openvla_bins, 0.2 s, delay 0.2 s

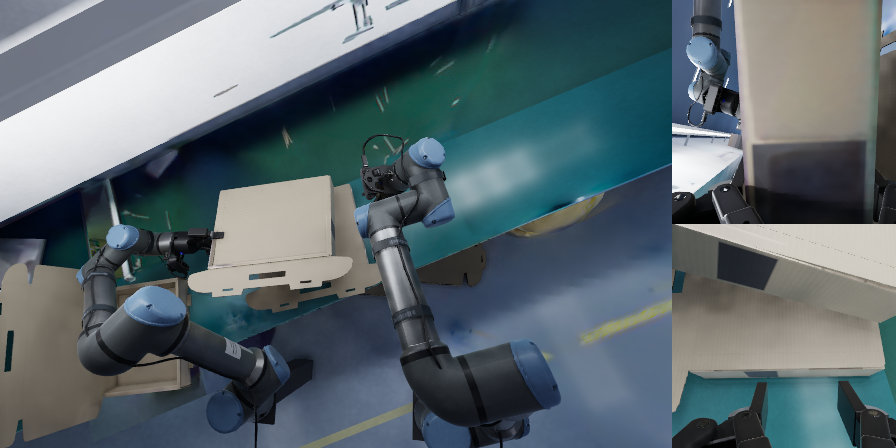R 95 -64 1131, -38 31 87, -20 -95 25, 49. L -345 54 1213, 98 -5 -17, 17 50 85, 69. Camera 1323, -18 -22 -96

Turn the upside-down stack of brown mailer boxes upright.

128 128 128 128 128 128 144 130 128 131 137 128 126 82
